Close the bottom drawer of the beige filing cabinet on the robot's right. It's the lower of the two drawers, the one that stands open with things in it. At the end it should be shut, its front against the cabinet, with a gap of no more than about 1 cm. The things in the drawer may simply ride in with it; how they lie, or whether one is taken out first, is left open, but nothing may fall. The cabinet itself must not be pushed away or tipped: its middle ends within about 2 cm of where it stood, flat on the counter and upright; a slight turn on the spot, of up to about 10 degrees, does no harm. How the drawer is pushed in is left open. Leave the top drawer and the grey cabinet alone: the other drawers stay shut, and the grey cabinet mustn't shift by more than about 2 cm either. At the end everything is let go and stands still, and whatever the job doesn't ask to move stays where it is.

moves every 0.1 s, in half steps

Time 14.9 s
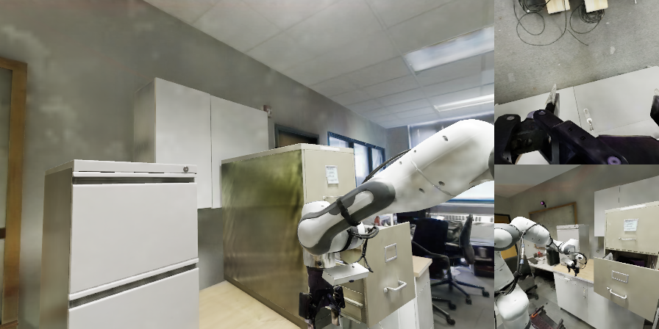C496 R550606422499599489413494452088e607499332

R524490495507502502460
R547480488514506504460
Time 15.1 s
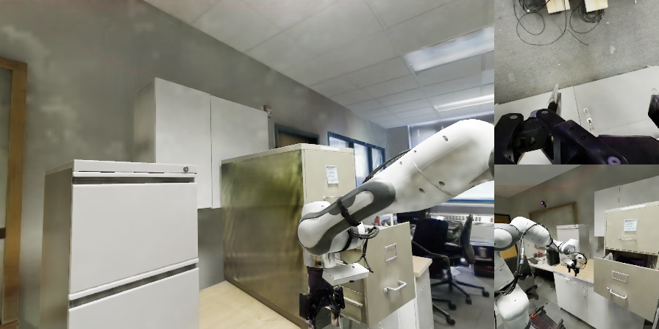C496 R550606422499599489413494452085e607499332

R590468495525510507460
R629456500534514509460
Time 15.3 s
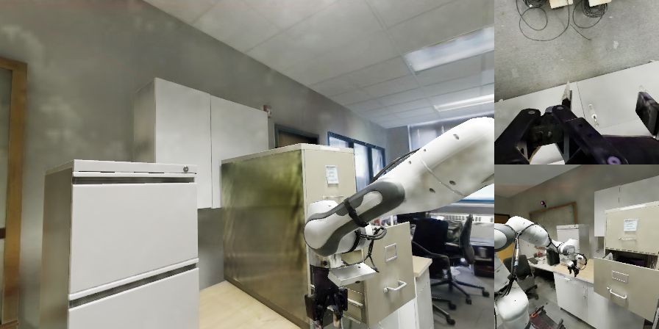C496 R553606423498600493412495453065e609499329

R651452512539518512460
R659454516541518513460
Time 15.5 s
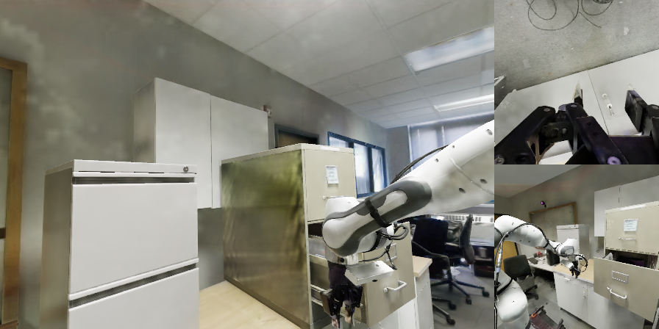C496 R563603425496600501410497457046e615500321

R653460526543518512460
R649466532543514512463
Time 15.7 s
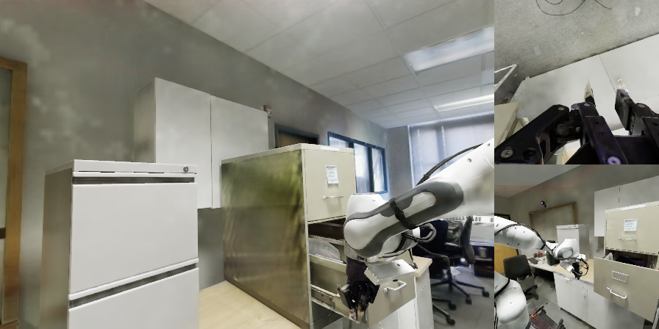C496 R575599428494599512408499462027e620501313

R641470542543514510473
R639472549541514511482
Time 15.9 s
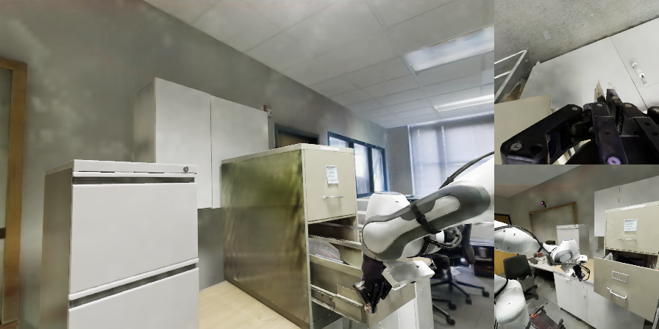C496 R588597433491596525406500467004e623503305

R635472556541514511492
R633472563540512509500
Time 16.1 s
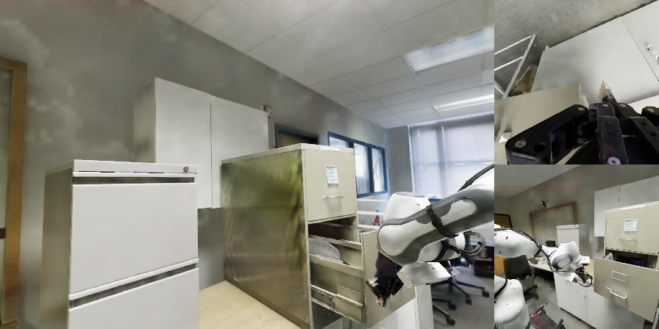C496 R596595437490594533404500471000e624504303

R629474571540512509500
R626474576540512507500
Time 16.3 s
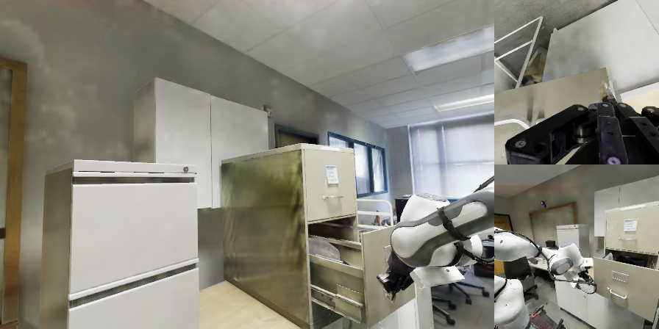C496 R608592444488588546403499475000e626505302

R618478582538512508500
R609480589535514506500
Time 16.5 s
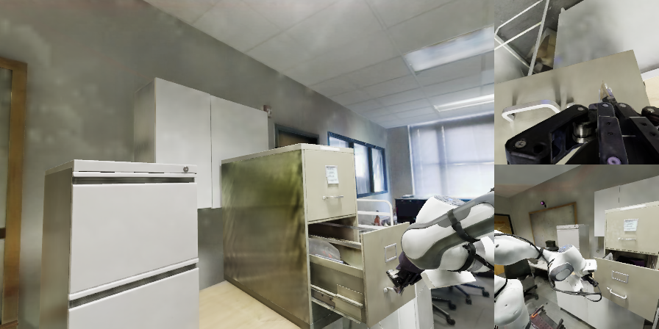C496 R617590449488583555402499479000e627505303

R582488582528510504500
R555490576520508505500
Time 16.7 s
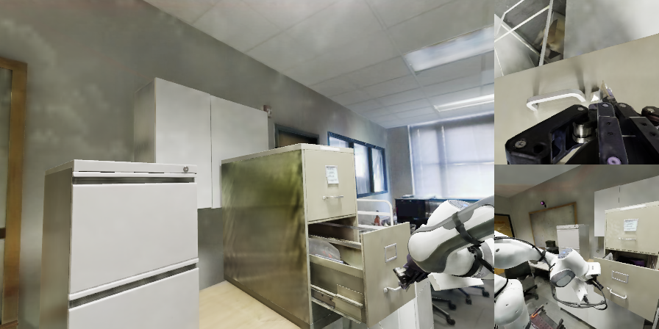C496 R624589454488578562401499483000e629505306

R529492556511504501500
R513494538506500500500
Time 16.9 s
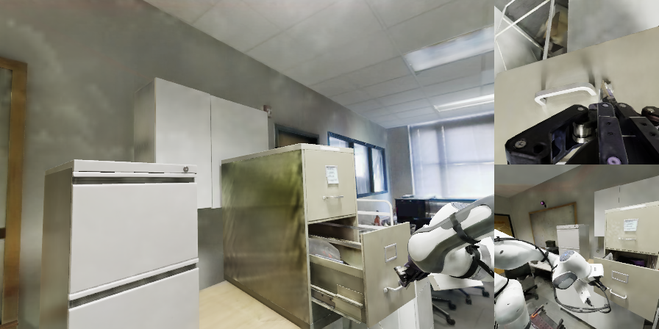C496 R625589457489576564401499484000e629504309

R507494525
R507496517
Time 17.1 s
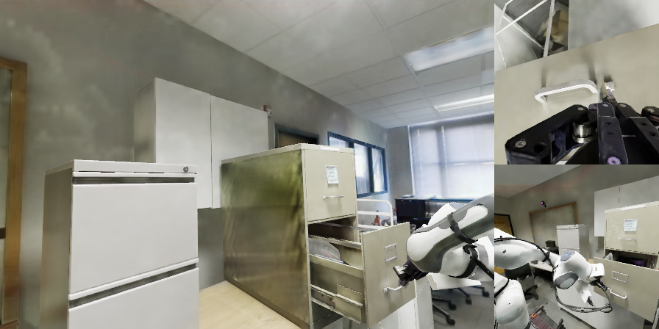C496 R625589458489576564401499484000e630504310

R506496513
R505494511
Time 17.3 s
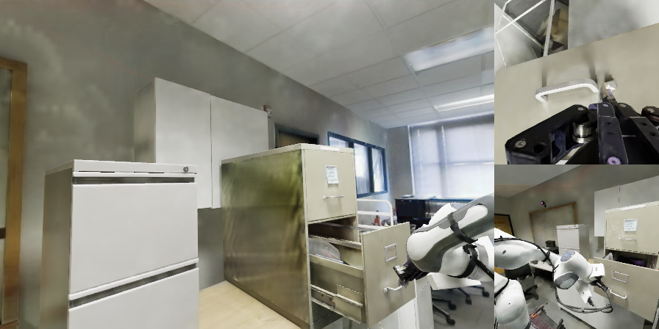C496 R626589459488576565401499484000e630504310

R505496511
R502498508
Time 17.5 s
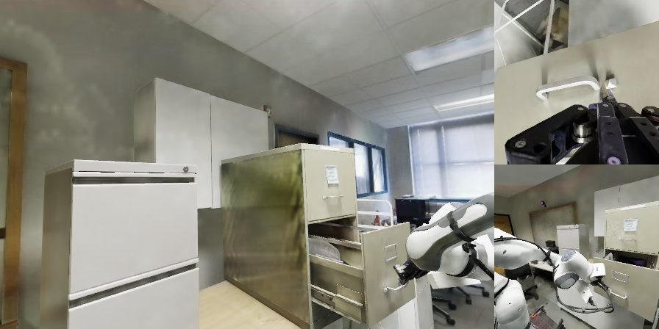C496 R626588460488575565401499483000e630504311

R502500506
hold
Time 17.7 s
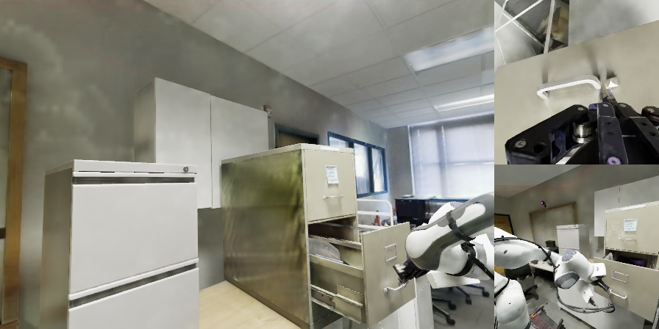C496 R626588460488575565401499483000e630504311

hold
hold
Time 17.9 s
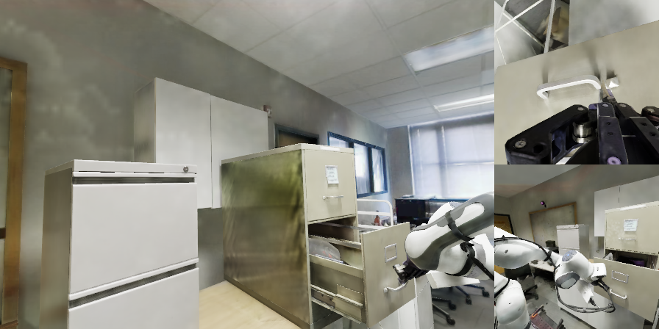C496 R626588460488575565401499483000e630504312

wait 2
R488496510
R475494522
R468492532
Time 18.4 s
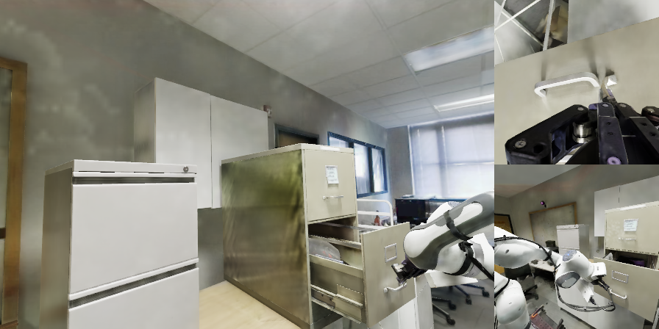C496 R625588461488575565402499483000e630503313

R464494540
R469496536
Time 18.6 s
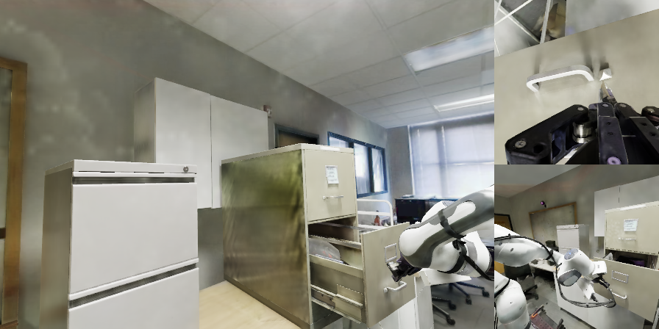C496 R622587464487575565402499482000e629503315

R474498533
R481498526
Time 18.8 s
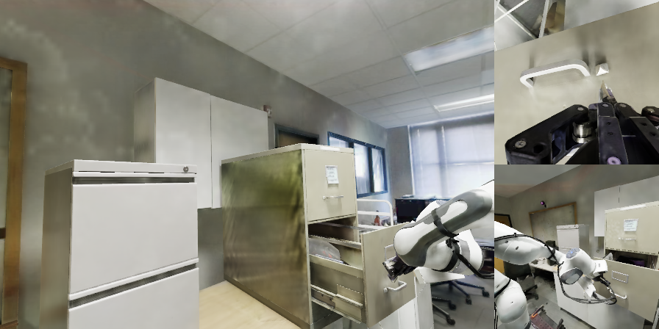C496 R621587466487575565402500481000e628502317

R483498522
R485498519
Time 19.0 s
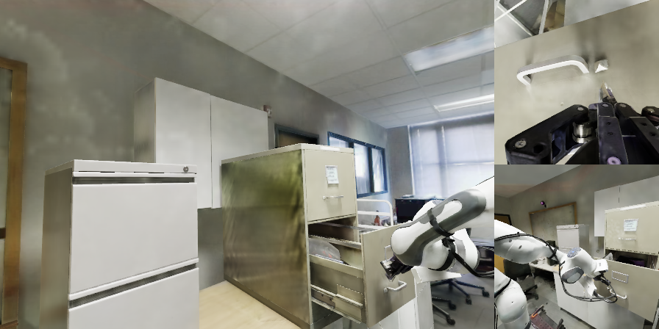C496 R620587467488575565402500481000e628502319

R486500517
R486500517
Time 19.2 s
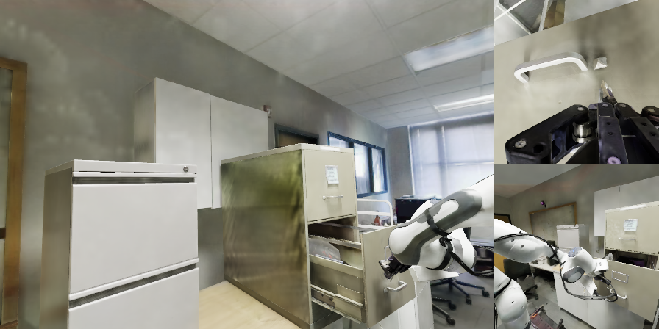C496 R619587468488575565402500481000e627502320

R486500517
R483498520
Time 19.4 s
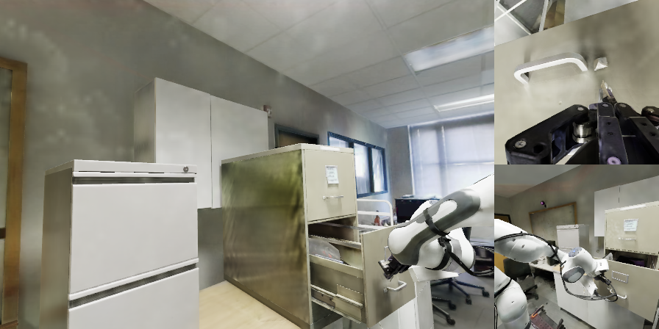C496 R619587469488575565402500482000e627502321

R476498526
R462496547
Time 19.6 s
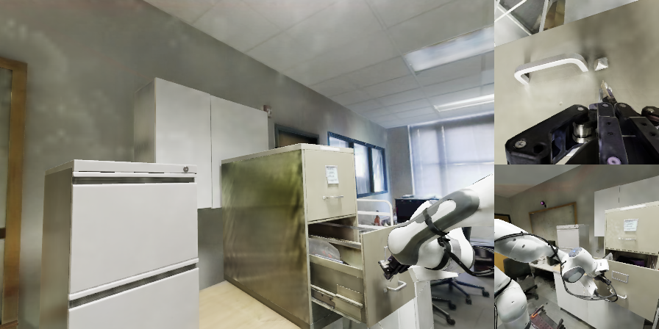C496 R619587469488575565402500482000e627502321

R449496567
R434496588
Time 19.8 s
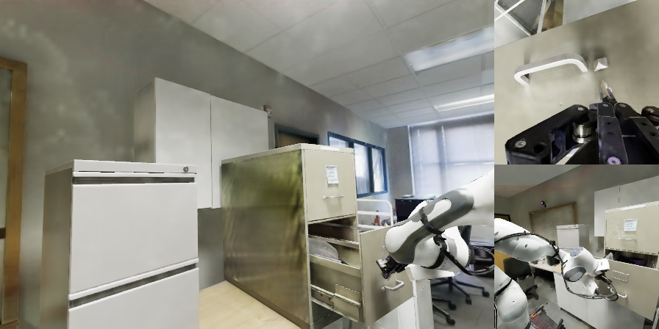C496 R618588470488575564402499482000e626501323

R422496604
R421496606
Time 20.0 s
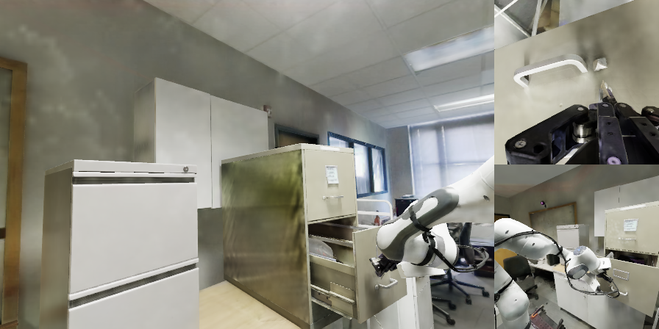C496 R614588476487576564401497483000e624501329

R419496609
R417496609502500493500
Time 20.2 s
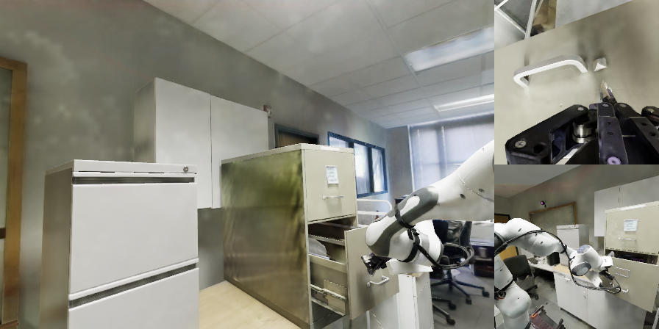C496 R610588483487576564401497483000e619501336

R422496604502500493500
R421496602500500494500
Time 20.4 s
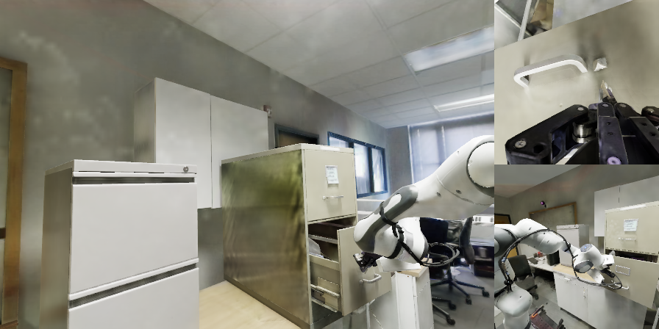C496 R606588489487575565401497484000e614501341

R421496602
R425496599
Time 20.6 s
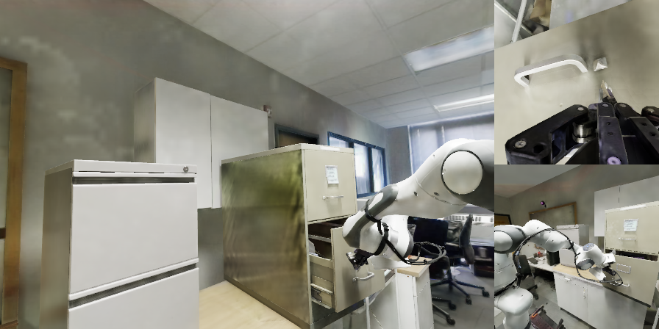C496 R602588495488575565401498484000e607502347

R423496601
R420496605
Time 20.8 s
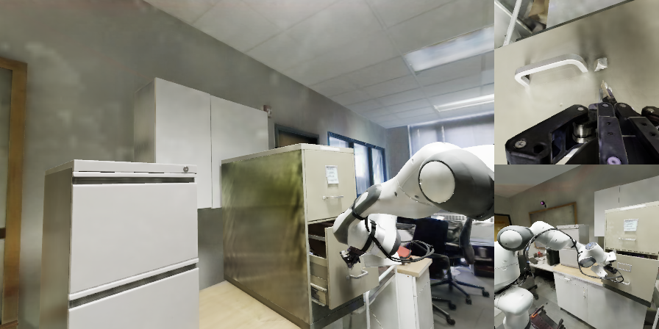C496 R598588500489575565401499484000e600503351

R424496597
R427496594
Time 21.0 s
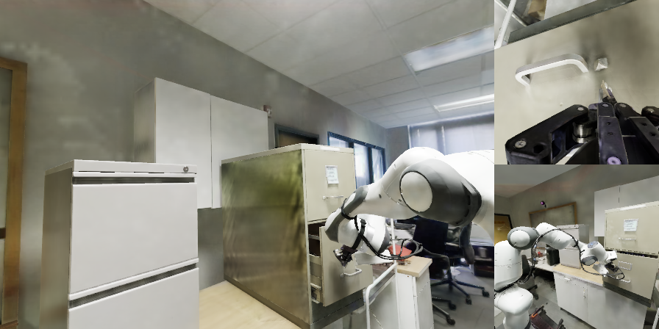C496 R594587506490575565401500484000e595506356

R431496587
R442496571
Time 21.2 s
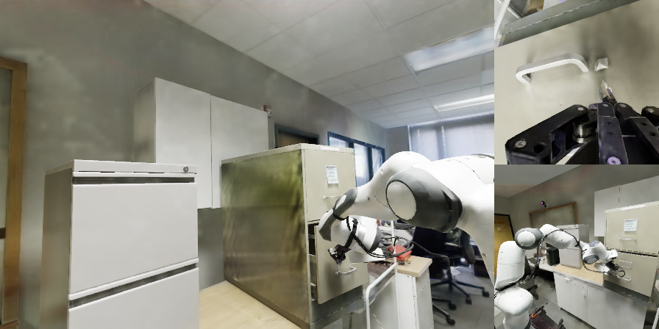C496 R591587510490575565401501483000e591508359

R449498561
R455498553
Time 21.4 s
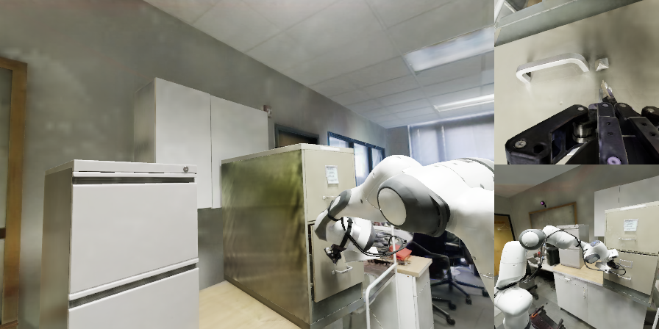C496 R589587513490575565401502483000e589509361

R464498540498502507500
R466498533498502507500
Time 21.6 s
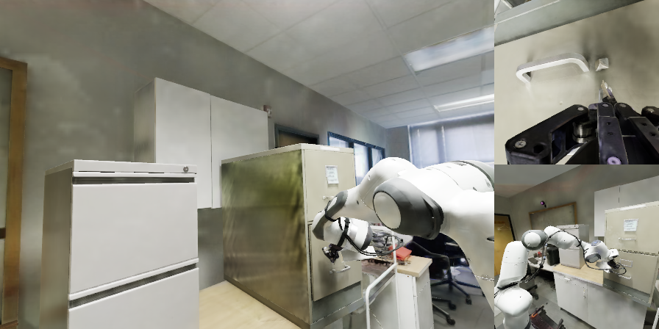C496 R588587515491575565402503483000e587511363

R469498530498502507500
R470498527498502507500
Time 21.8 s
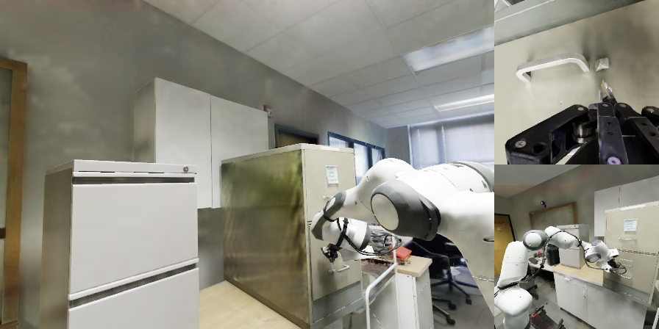C496 R587587516491575565402503482000e586511364

R470498527498502507500
R469498528498502507500
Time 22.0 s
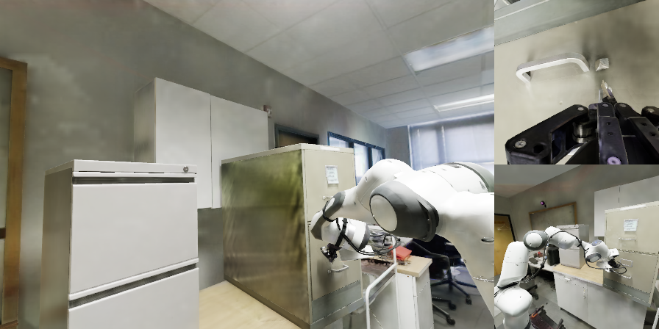C496 R586587517491575565402503482000e586512364

R469498530498504509500
R469498530498504509500
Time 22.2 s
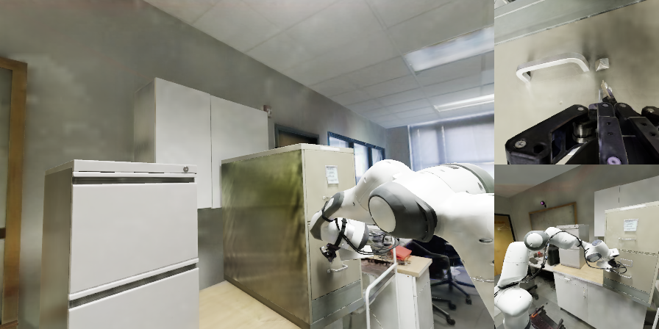C496 R586587518491575565402503482000e586512365

R469498530498504509500
R469498530498504507500
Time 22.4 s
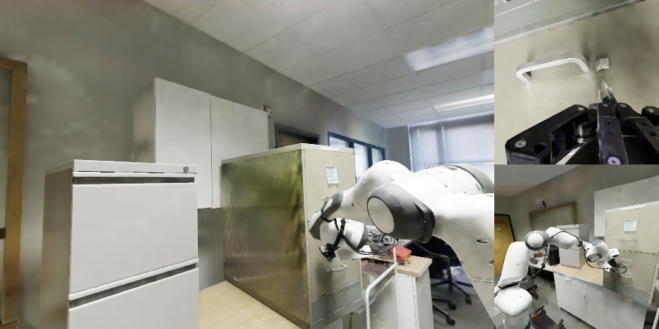C496 R585587518490575565402503482000e585513365

R467498530498504507500
R467498530498504507500
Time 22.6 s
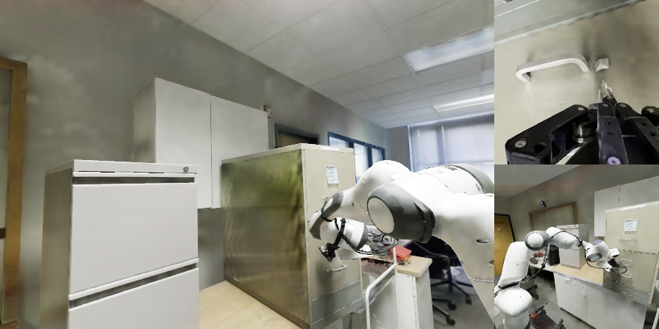C496 R585587518490576565402503482000e585513366

R467498530500504506500
R467498530500504506500
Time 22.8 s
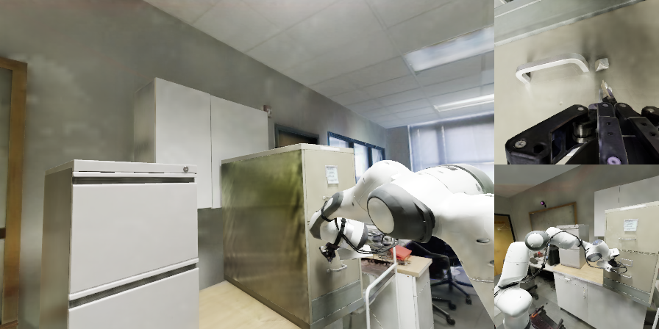C496 R585587518490576564402502482000e585513366

R467498530500504506500
R467498530500504506500
R467498530500504506500
R467498530500504506500
R467498530500504506500
R484496509500504506500
R500494485500504506500
R523486452500504506540
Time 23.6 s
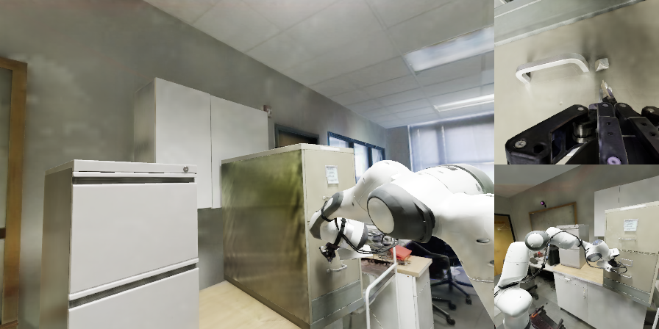C496 R586587518490576565402502482002e585512365

R549480417500504506540
R569470388498502507540
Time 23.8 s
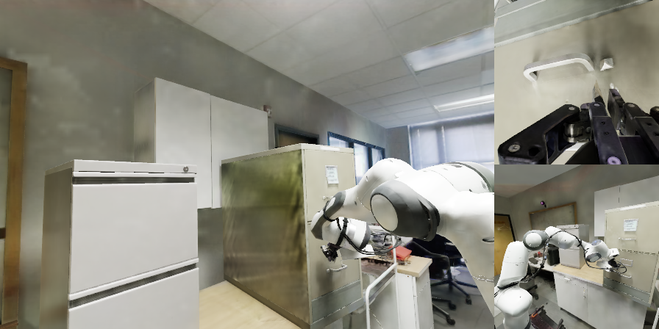C496 R589586516492575566402504483017e587510363

R578464369496502507540
R564468377495500512540
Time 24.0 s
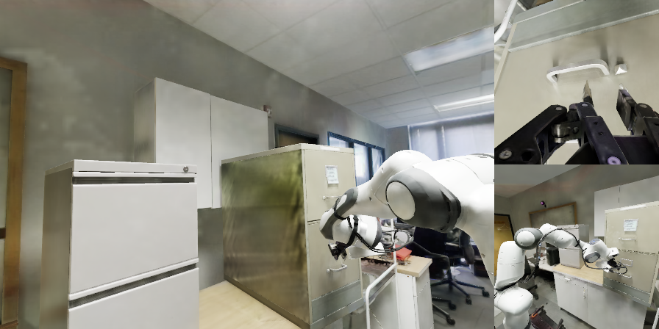C496 R596582510494575566401506484035e593506357

R543476392496498514540
R518490418496498514540
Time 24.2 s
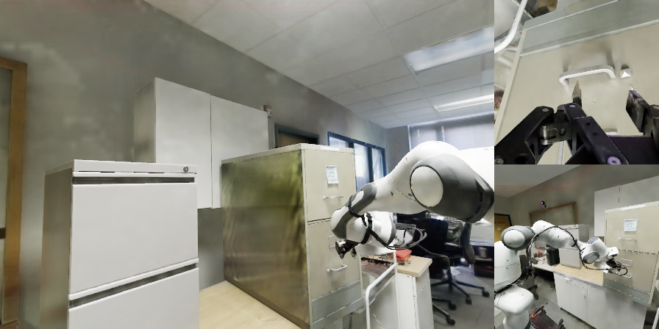C496 R600579504492575566401504484053e601503351

R502500443495500512539
R493506462496500509530
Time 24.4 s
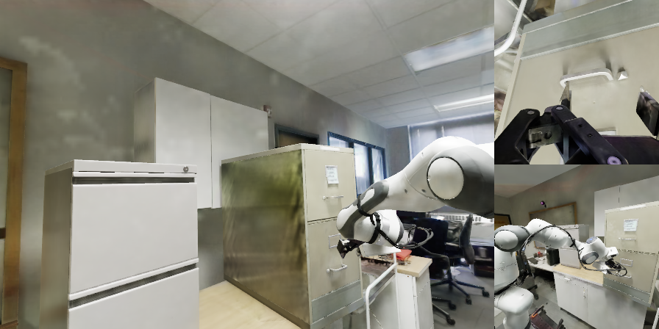C496 R601579501490575566402502483071e605502348

R492510473496502507522
R494510481497502505513
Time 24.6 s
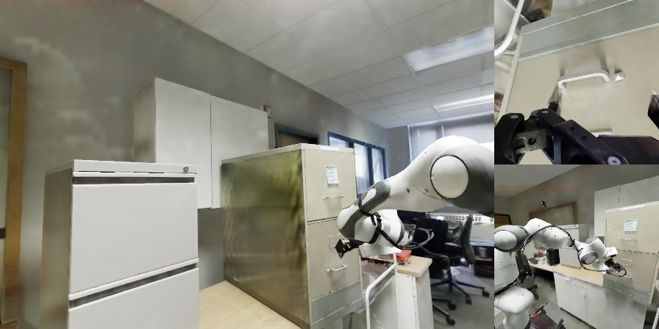C496 R600579500490575565402501483086e606502348

R497508482
R499504484
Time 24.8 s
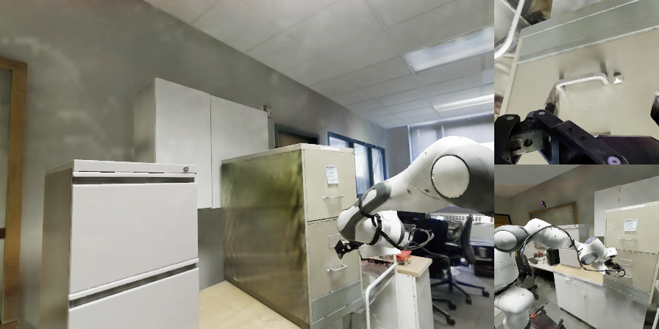C496 R600580499490575565401501483088e606502348

R500500487
R502498491
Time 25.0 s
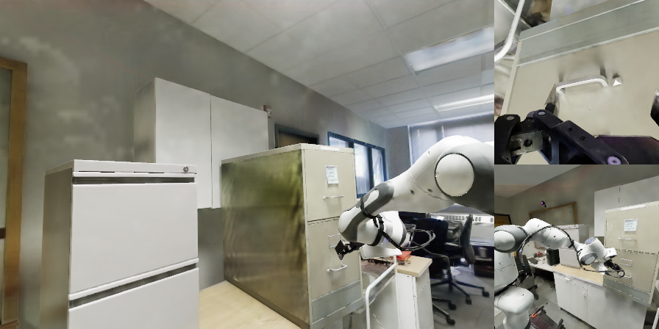C496 R600580498489575565401500484088e607502347

R501496496
hold
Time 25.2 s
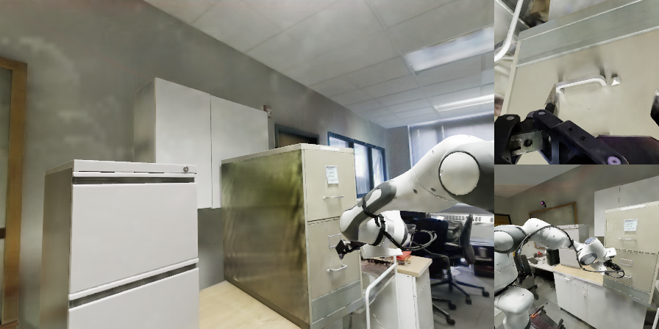C496 R600580498488575565401499483088e608501346

hold
R501502504
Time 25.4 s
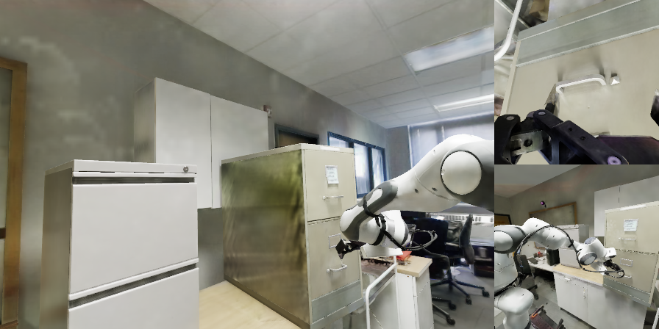C496 R599580497488575565401499483088e609501346

R501504504
R501504504
R501504504
R501502504
R501502504
R501502504
R501502504
R501502504
